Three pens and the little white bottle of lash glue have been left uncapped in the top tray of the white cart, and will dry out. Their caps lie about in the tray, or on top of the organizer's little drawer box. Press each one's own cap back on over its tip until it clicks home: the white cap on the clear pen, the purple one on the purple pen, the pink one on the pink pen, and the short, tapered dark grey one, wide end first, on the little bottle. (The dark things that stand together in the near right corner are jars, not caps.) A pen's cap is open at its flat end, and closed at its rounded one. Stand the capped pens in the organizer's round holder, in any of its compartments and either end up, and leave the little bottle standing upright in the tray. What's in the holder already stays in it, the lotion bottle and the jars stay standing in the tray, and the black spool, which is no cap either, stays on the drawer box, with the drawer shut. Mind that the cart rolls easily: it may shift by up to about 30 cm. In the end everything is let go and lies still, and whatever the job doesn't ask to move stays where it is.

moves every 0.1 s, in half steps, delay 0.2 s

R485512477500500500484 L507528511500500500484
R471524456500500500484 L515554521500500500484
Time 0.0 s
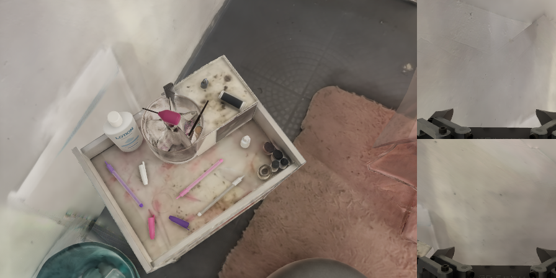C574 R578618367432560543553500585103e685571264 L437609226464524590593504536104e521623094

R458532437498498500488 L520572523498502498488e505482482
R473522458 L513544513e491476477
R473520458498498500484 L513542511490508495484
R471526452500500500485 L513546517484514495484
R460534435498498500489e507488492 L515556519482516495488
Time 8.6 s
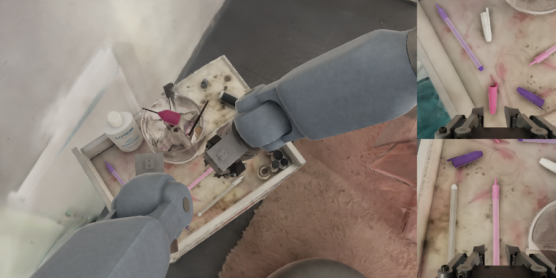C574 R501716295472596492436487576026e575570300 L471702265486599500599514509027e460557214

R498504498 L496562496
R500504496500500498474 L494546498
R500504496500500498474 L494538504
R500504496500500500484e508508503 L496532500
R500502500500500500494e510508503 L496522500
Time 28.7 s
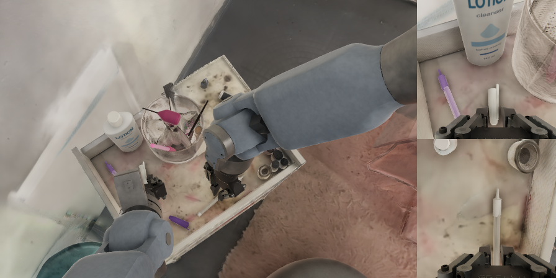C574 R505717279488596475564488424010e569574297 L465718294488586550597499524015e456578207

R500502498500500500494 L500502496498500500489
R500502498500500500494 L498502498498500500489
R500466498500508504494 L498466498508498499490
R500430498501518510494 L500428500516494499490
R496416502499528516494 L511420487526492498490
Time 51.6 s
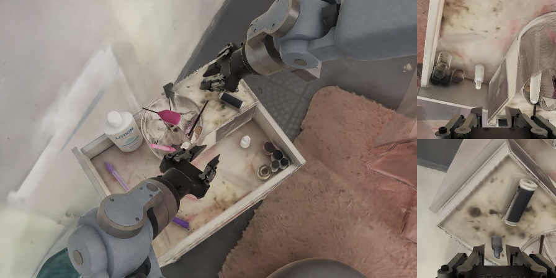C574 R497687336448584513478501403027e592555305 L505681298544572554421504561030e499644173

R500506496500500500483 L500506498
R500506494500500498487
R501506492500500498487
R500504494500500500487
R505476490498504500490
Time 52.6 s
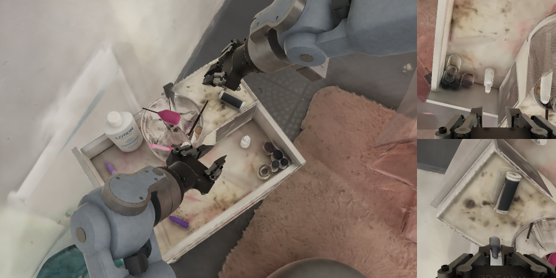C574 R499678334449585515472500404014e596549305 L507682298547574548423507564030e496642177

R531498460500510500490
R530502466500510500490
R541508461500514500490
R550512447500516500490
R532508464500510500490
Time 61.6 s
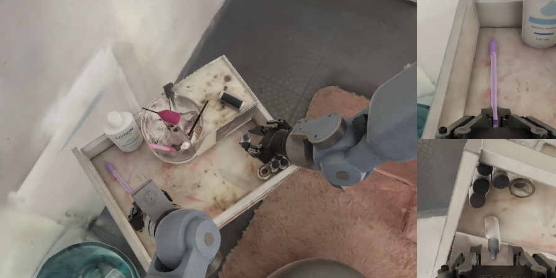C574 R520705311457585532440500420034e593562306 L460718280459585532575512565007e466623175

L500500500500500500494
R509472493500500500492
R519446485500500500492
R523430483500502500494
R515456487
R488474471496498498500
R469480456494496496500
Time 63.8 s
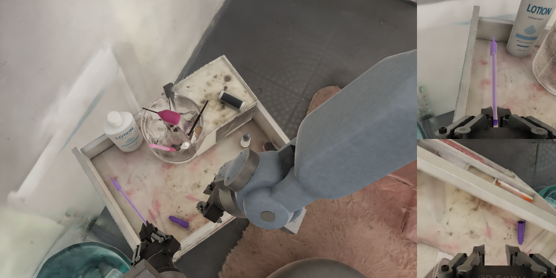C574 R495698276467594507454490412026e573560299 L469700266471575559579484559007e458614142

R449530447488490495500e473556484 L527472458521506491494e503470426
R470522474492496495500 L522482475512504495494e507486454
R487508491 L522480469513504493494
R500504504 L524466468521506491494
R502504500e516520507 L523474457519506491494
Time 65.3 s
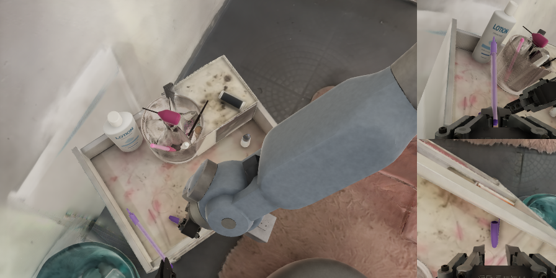C574 R487702268471596499458486410026e570571297 L480685249489554583580455540007e457596116

L505500492
L504500498
hold
hold
hold
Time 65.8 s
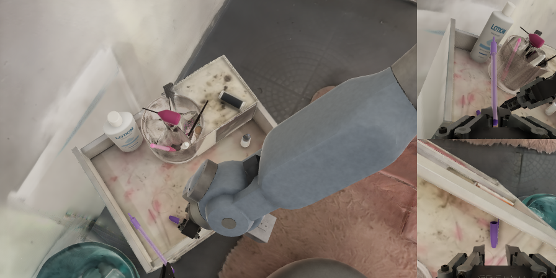C574 R487702268470596499458486410026e570572297 L481684247490553584579453539007e457594114

R490528499
R478556501500498500500
R478560499
R484546503
R486538503
R490530499
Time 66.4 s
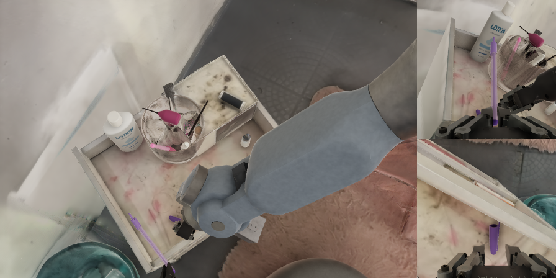C574 R484711267471596498459486410026e567578294 L481684247491553584579453539007e457594114

R494524500
R494512500
R498508498
R500506498500498500474
R502506498500498500474
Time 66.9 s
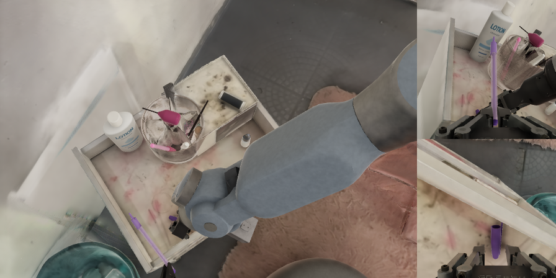C574 R481717268470596499459486410026e565583292 L481684247491553584579453539007e457595114

R502504496500498500484
R500502496500500500489
R500502496500500500489
R500502496498500500489
R498472502498504506490
R493442508497508512490
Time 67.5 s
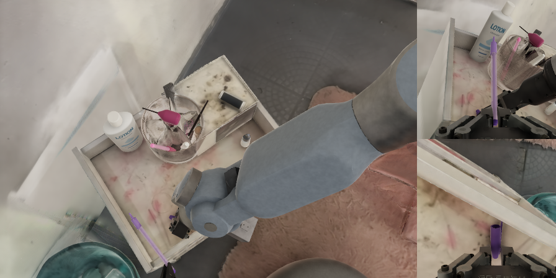C574 R481717268470595499459486410012e565582292 L481684247491553584579453539007e457595114

R489432513497508514490
R481428517495510522490
R483428517492516530490
R487446515495512522490e535468520
R487446509493510520490e529468518
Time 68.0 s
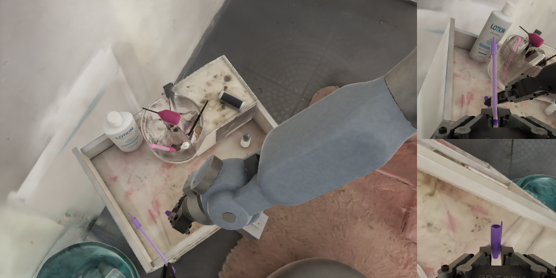C574 R480705270458591498454477414012e573577298 L481684247491553584579453539007e457595114

R479430519490514527490
R489448521493512522490
R487450513493508520490 L526486500
R481436513490510525490e533474512 L552472497
R487444519493512522490e523470510 L558472500
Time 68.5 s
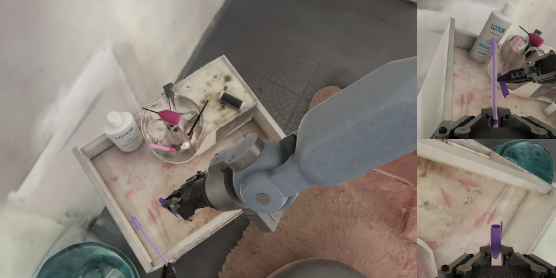C574 R477693274441581498451462421012e584573303 L482684247490553584579453539007e457595114

R489450517493510520490 L554482500
R487450513491508519490 L548490499
R489452517491508517490 L550494499
R491462507493506516490e514486505 L536494500
R496470502493506514490e508486503 L516506505
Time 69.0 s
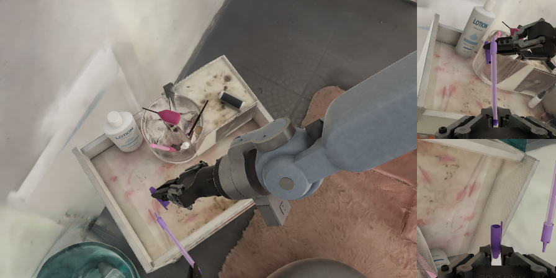C574 R474680278427569497453447429012e592570305 L494679247490553584579453539007e458598115

R498474500495504512490 L501514508
R498474502495504512490 L491520507e508514499
R500478502495504510490 L491516507e508512499
R500482498495504510490e504492502 L492516505
R498480498495504510490e500488500 L494516506
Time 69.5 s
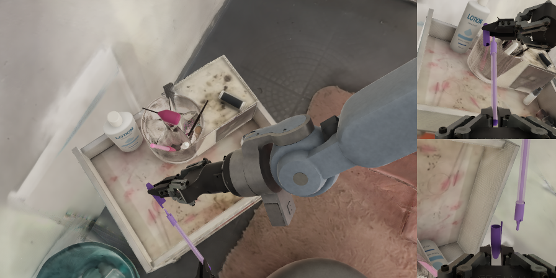C574 R474674278420560497456439435012e596569306 L497681248491553584579452538007e460602116

R498480498497502508490 L494516506
R494476500497500508490 L492516503
R494484502 L492512499
R494488502 L492508497
R494490500 L494508498
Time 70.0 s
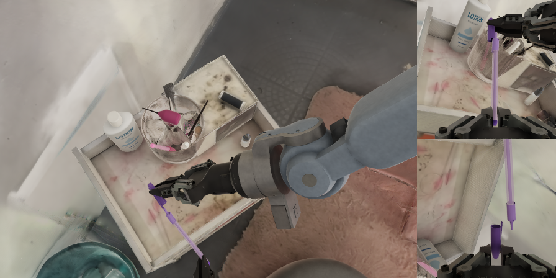C574 R475672278417556497458434438012e597568306 L497683250491552585579452538007e461604117

R494490500 L494508498
R494490500 L494506498
R496492502 L496504498
R498494502 L496502498
L496500500
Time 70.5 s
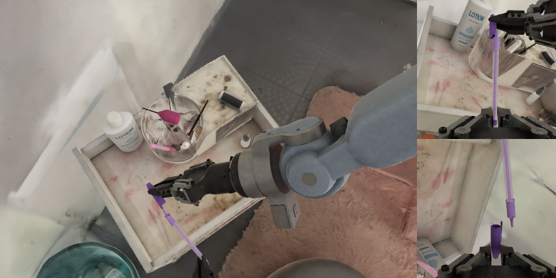C574 R474671278417555497458434438012e598568306 L497684250491553584579452538007e461604117

hold
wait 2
L504500500488506493494
L510502499475510484494
L504490504487506491494
L502488506
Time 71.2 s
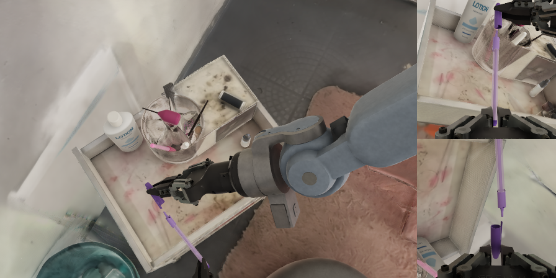C574 R474671278416555497459433438012e598568306 L497686249495560580578452540007e460603117

L504500498
L504502498
L504502498
L504502498
hold
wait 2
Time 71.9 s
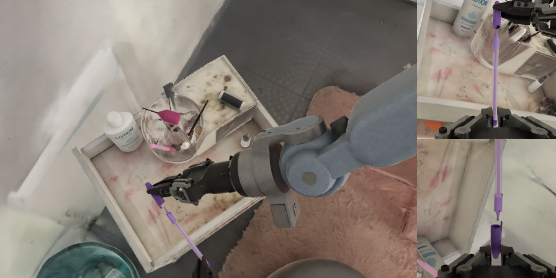C574 R474671278416555497459433438012e598568306 L497684250498562578578452540007e458601118

L500500504
L497500508
L493498512
L489496513
Re486488499 L487494515
Re484486499 L487492517
L483490521
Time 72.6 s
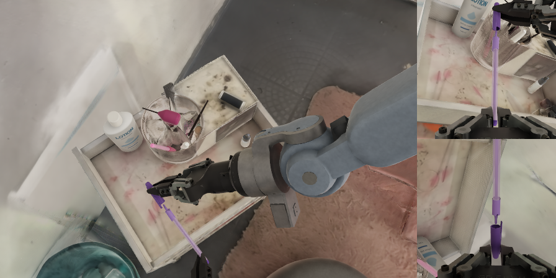C574 R474671278416555497458433438012e598568306 L497684251498562578578452541007e458602119

L482488523
L478488525
L476488524
R505508486498498498490 L476486522502500502494
R510516477 L477484520504500502494
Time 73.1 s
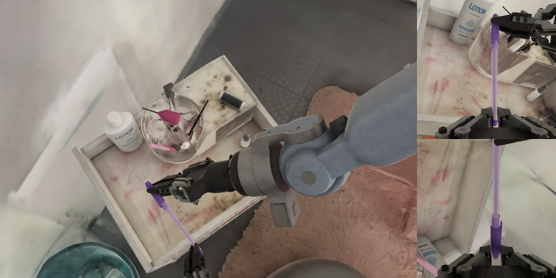C574 R474671278416555497459434438012e596566306 L493682256498562578578452540007e458603121

R514520471496496496490e482496497 L477482520506498502494
R519526459494494494490e480496497 L474476522508496505494
R516522465494494494490 L474476522508496505494
R516520465494494494490 L476476522508496505494
R514516473496496496490 L481480517506498504494
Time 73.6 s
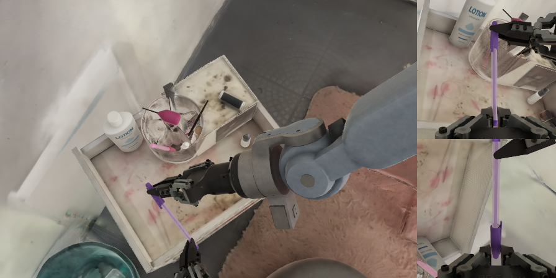C574 R474671278416555498458433438012e594565306 L492681257499563578578452540007e457603121

R509510479 L483484513506498502494
R509508483498496498490 L485486511
R507508482 L487486509504498502494
R507506488 L489490507
R505502492498498498490 L492494505502498502494
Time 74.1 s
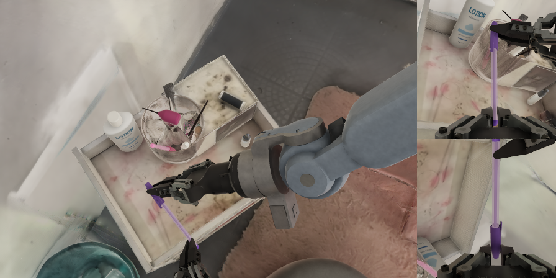C574 R474671278416555497458434438012e594565306 L492681258499562578578452540007e457603121

R502500498500500500490 L494496502500500502494
R502500498 L496498502
Re492492499 L496498502e506504494
Re492492499 L496498502e506504494
L496498502
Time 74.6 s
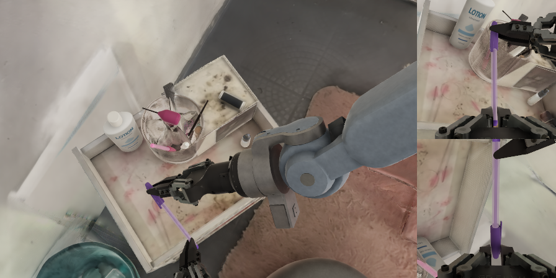C574 R474671278416555497459433438012e594565306 L492681258498562578578452540007e457603121

L494496502
L494496502
L496498502
L496498502
L496498502
L496498502
L496498502
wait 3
R502502498500500498517
R502502498500500498517
R500502498500500500514
R493494510 L511508493
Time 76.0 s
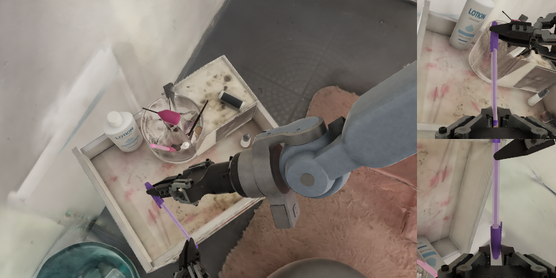C574 R474671277417555497458434438019e593564306 L491680258497562579578452540007e458603121

R495496508 L511508493
R498498506 L506506496
R498498504 L504502498
R524482504
R550466503
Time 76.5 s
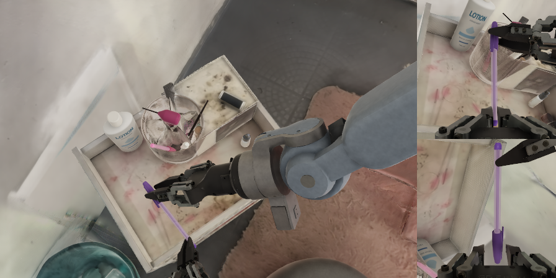C574 R474671277417555497458434438028e594563306 L491681258497562579578452540007e458603121

R546468503
R544466499 L497492512503494486494
R554460500 L495486522504486474494
R544466501 L485486521503486482494
R518484497 L490484525503488480494
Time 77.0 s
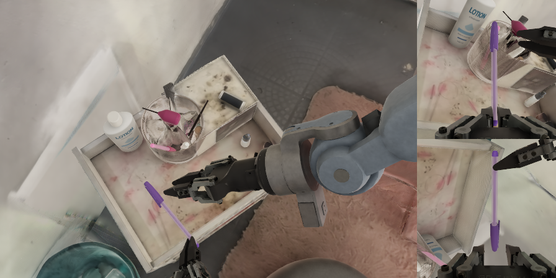C574 R484664278416555497459433438028e602558307 L492680259500562579574447542007e458604121

R504496496 L490482531504484470494
L482476537506482468494
L482476535506482468494
L482478535504482468494
L484478535502482466494
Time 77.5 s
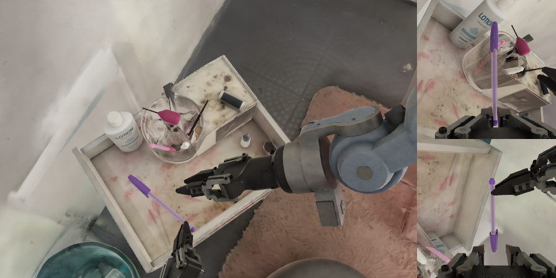C574 R488662278416555497459433438028e608555307 L489676265504559581552430549007e459606122

Re512506501 L484478535502482466494
Re512508501 L484478535502484468494e513526509
L484478535502484468494e515528509
R502504498 L484480533502484466494
L484482531500484466494
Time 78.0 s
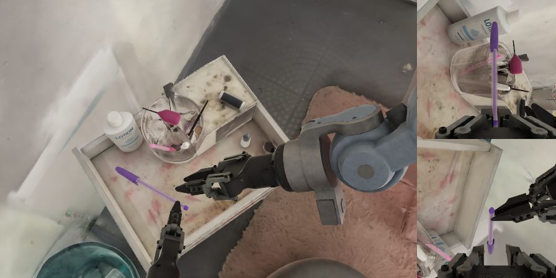C574 R488661278416555497459434438028e609555307 L487671274509555583520418553007e460610124

L484482531500484466494
L484478533500484466494
L484478535498484466494
L482478535498486466494
L482478535500486466494e535548522
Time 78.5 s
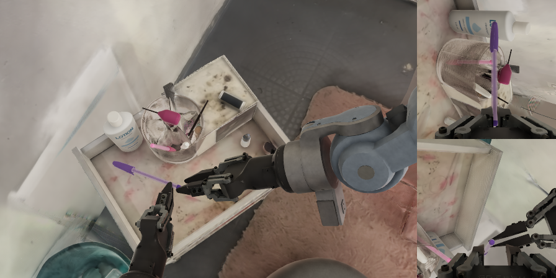C574 R488661278416555497459433438028e609556307 L484666281515552584485417554007e463616128

L480480533498486468494e547558523
L486482531496484464494
L482480533496484464494
L484480533496486466494e546550539
L482480533496486466494e575570549
